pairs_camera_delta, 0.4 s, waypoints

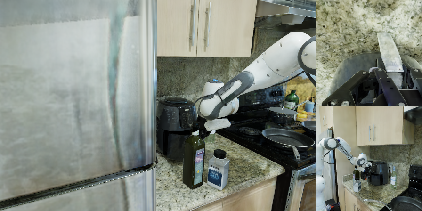R 216 196 1005, -11 89 44, -90 10 -43, 30. Camera 575, 0 -97 -24

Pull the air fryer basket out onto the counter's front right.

position x=+38 y=+3 z=-52 rotation rx=+0.7 ry=-1.0 rz=-0.2 grip=-29
